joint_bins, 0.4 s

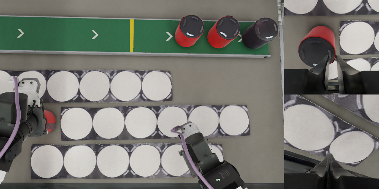R joints 30 73 42 -49 2 3, 167 -215 55, 14 6 -99, 45 -89 1, 0. L joints -9 82 65 -50 -4 -10, 296 266 127, 38 1 -93, 2 -100 0, 15. Camera 303 -12 878, 10 -3 -99, 1 -100 3

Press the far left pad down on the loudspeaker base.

128 128 128 128 128 128 0 129 135 130 127 129 128 12
